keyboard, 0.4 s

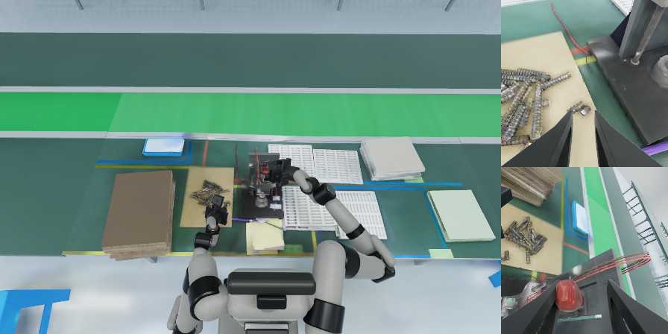R 60 902 565, -83 34 44, 9 -69 72, 42. L -124 1154 520, 31 50 81, 94 0 -35, 20. Camera 1238, 0 85 53, 100 0 0

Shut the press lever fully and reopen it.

R> d2 r11 w56 k26 L> z2
